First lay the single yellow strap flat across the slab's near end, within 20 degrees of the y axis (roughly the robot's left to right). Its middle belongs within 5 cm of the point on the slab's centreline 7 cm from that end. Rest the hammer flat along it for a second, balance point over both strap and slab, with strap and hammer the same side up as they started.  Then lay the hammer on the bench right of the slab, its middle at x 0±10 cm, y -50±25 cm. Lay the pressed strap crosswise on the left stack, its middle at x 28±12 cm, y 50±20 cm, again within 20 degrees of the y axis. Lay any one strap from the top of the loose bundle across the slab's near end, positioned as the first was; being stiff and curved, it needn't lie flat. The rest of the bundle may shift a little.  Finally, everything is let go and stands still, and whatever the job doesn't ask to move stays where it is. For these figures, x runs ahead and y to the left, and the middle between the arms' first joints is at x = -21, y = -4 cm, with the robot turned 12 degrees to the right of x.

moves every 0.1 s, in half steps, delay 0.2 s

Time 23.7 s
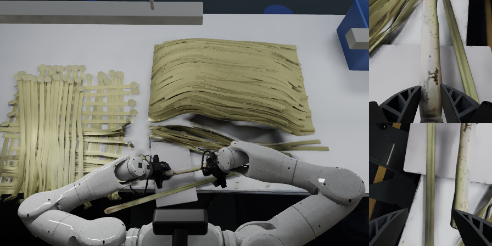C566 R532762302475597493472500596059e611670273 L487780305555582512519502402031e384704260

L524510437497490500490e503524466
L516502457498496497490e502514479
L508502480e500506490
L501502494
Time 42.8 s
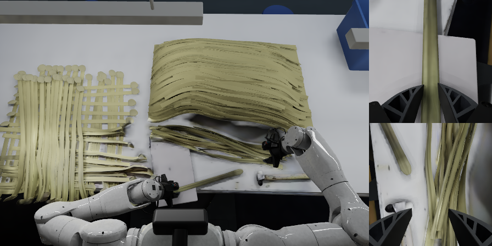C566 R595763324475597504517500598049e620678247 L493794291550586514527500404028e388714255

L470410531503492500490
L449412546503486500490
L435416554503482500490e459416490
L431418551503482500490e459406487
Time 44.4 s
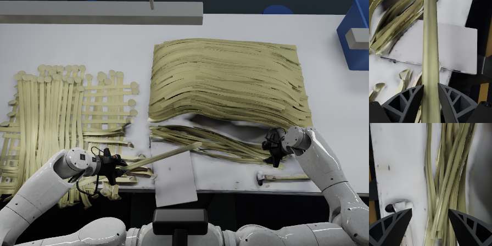C566 R595763324475597504517500598049e620678247 L436742309548586513530498405028e377658231

L458472513
L487488509
L501496502
L501496502
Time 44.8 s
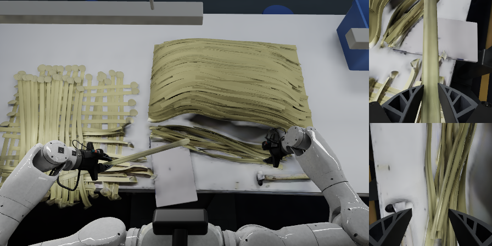C566 R595763324475597504517500598049e620678247 L426736311548587513529499404028e379655229

L501496502
L501496502
L501496502
hold
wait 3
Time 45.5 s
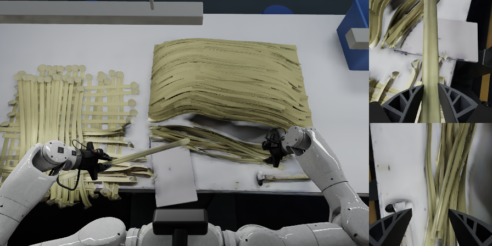C566 R595763324475597504517500598049e620678247 L426735312548587514528500404028e378655229

L498502504e500502500
L488504514503498498490e496508505
L472512530505496494490e493518510
L454522542507496493490e489530520
L440532550507496493490e487540526
L431542551506494491490e487546534
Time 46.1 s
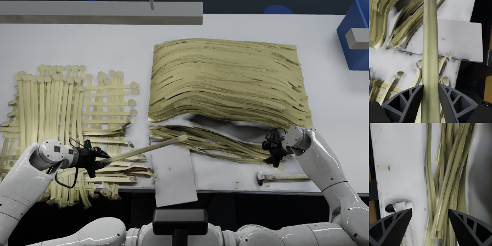C566 R595763324475597504517500598049e620678247 L421737317550585518529503404028e377658231

L423556550504494492490e488552538
L415572543504496495490e490556541
L413584533e494560543
L413594520e498560546
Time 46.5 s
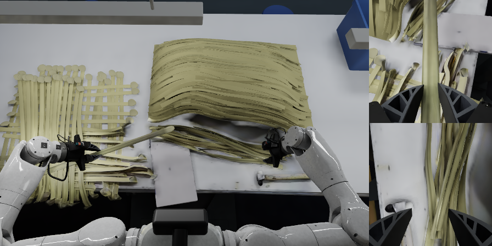C566 R595763324475597504517500598049e620678247 L406747327554581523531506405028e375668237

L417598510498502501490e501560546
L423600498495504503490e505558548
L429600487493504505490e508556546
L438598475492506506490e512552541
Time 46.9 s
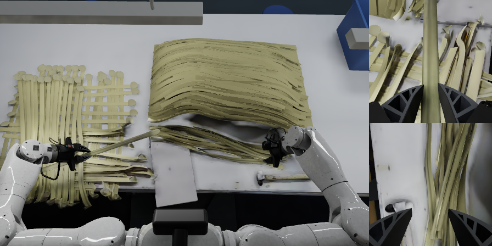C566 R595763324475597504517500598049e620678247 L388766329553582522529506405028e375679246

L446588469490506507490e512546538
L455576468490506507490e513538532
L466558473492506506490e511530526
L475542479493504505490e509522520
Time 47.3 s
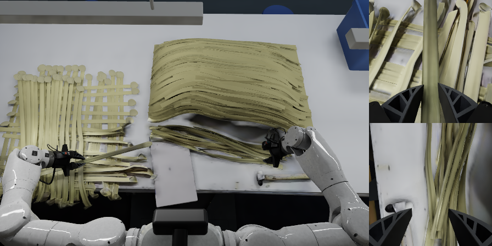C566 R595763324475597504517500598049e620678247 L377783324551585514524502403028e377688253

L486526488e506514513
L494512495e503506505
L498504497
hold
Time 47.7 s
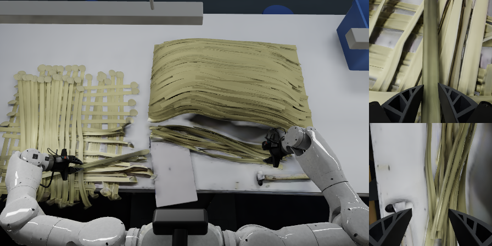C566 R595763324475597504517500598049e620678247 L374788321549586511522500403028e379691256

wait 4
L500502500500502500522
L500502500500502500522
L500500500500500500519
hold
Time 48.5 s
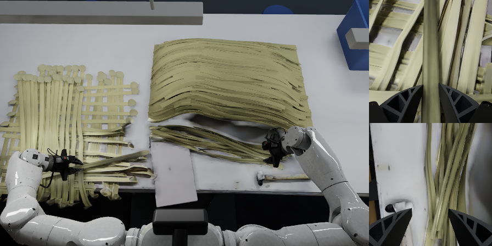C566 R595763324475597504517500598049e620678247 L373789321549586511522500402047e379692256

hold
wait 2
L502478499
L502454496
L500430490
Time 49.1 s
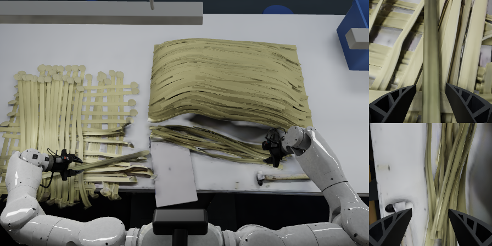C566 R595763324475597504517500598049e620678247 L374788320549586510522499402049e378690255

L501420484
L501430480
L501442480
L502468489
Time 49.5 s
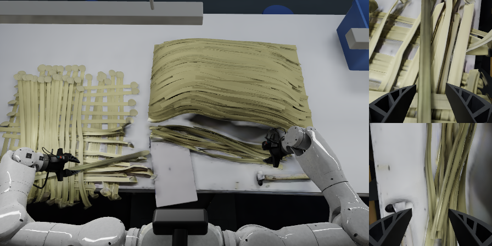C566 R595763324475597504517500598049e620678247 L374774317549586511522500402049e376683249

L499486498
hold
hold
hold
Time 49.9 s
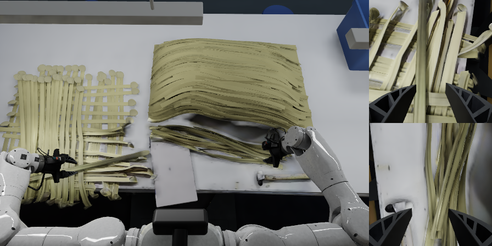C566 R595763324475597504517500598049e620678249 L374770316549586511522500402049e375679245

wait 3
R493502507e499500506
R474506533504502502500e495498531
R448512564505504504500e487498561
R421522586503506505500e475502589
R393530601505508507500e462510608
R369538603504508509500e447518616
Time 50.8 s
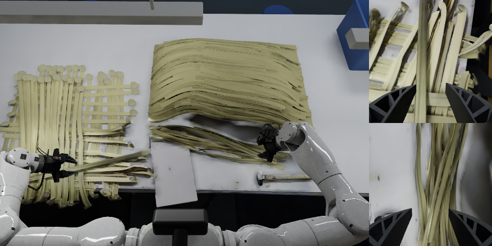C566 R585766336472596508521498598049e617679259 L374770316549586511522500402049e375679245

R354546594501508509500e435524615
R349550581500508507500e424530608
R348550562500508507500e422534590
R364544543499508506500e426534572
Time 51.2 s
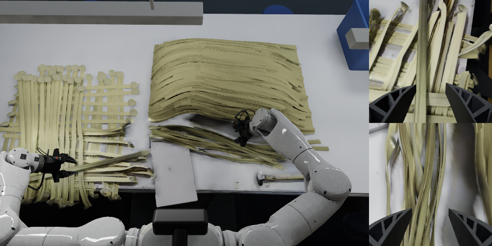C566 R558774355467594512529498596049e606682279 L374770316549586511522500402049e375679245

R391536523498506504500e438528551
R433522513e460518531
R473510504e484510512
R495502503
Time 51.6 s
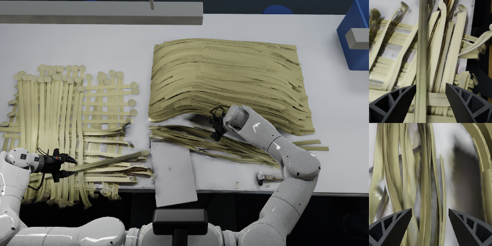C566 R536781361465593513533500595049e595687291 L374770316549586511522500402049e375679245

hold
hold
hold
hold
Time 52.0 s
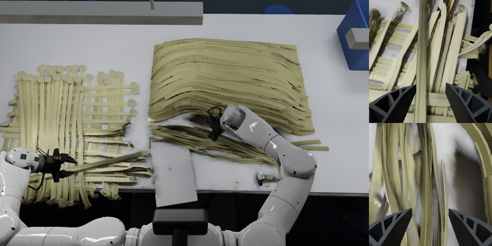C566 R535781362465593513533500594049e593688292 L374770316549586511522500402049e375679245

R500506500498500501470
R500508500498500501470
R499510498500500500481
R499510498
R499510498
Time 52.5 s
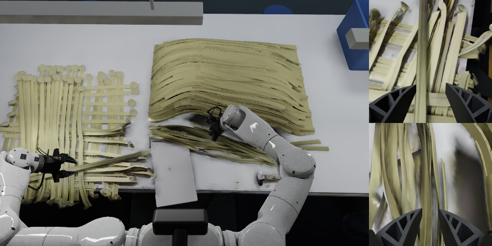C566 R535782362465593512533500594019e593689292 L374770316549586511522500402049e375679245

R499510498
R500510500
R500510500
R500510500
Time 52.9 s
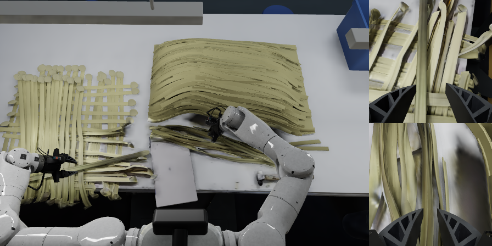C566 R535784361464593512533500594019e592690292 L374770316549586511522500402049e375679245

R500510500
R500510500
R502510499
R502512499
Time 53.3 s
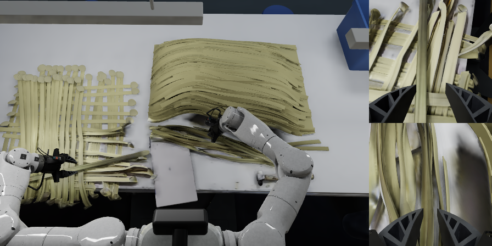C566 R535786362464593513533500594019e592690293 L374770316549586511522500402049e375679245

R502512499
R500512497
R500512497
R500512500
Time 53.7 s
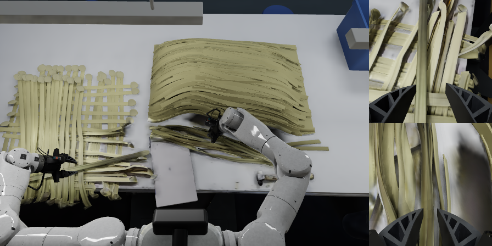C566 R535788362464593513533500594019e591691293 L374770316549586511522500402049e375679245

R500512500
R502512499
R502508499
R502504499
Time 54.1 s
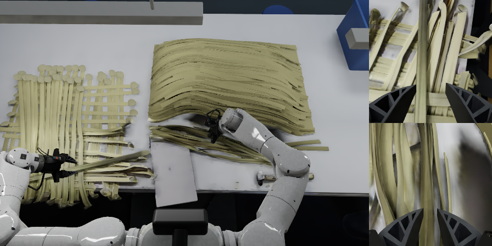C566 R535789361464593513533500594019e591692293 L374770316549586511522500402049e375679245

hold
hold
hold
R502502499500500500481
R500502500498500501481
